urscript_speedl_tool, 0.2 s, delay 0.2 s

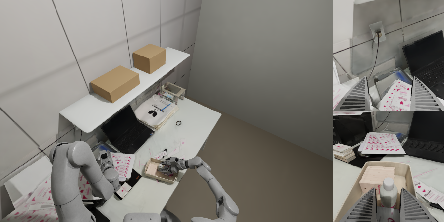R -6 1248 570, -81 57 15, 18 -1 98, 54. L -417 983 530, -53 49 69, 84 20 50, 99. Camera 1311, 2 72 70, 100 -3 0

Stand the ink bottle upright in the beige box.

speedl(in_tool([0.031, 0.002, -0.135, 0.00, 0.00, 0.00]), a=5) # right
rq_move(138) # right
speedl(in_tool([0.000, 0.000, 0.000, 0.00, 0.00, 0.00]), a=5) # left
rq_move(44) # left
